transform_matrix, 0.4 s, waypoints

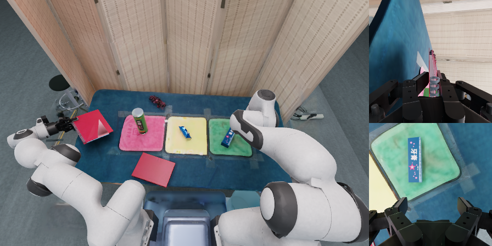R 453 -290 249, 7 -3 -100, -44 -90 0, 80. L 534 730 111, 65 -73 -21, 13 -17 98, 15. Camera -87 17 1123, 55 2 -84, 7 -100 2
right matrix: 0.898 -0.435 0.067 0.453 -0.434 -0.900 -0.029 -0.290 0.073 -0.003 -0.997 0.249; gripper: 0.080
left matrix: 0.749 0.132 0.650 0.534 0.663 -0.169 -0.729 0.730 0.014 0.977 -0.214 0.111; gripper: 0.015

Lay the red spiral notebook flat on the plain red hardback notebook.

right matrix: 0.898 -0.435 0.067 0.454 -0.434 -0.901 -0.030 -0.290 0.073 -0.003 -0.997 0.249
left matrix: 0.986 0.038 0.162 0.443 0.166 -0.248 -0.954 0.578 0.004 0.968 -0.251 0.114; gripper: 0.000
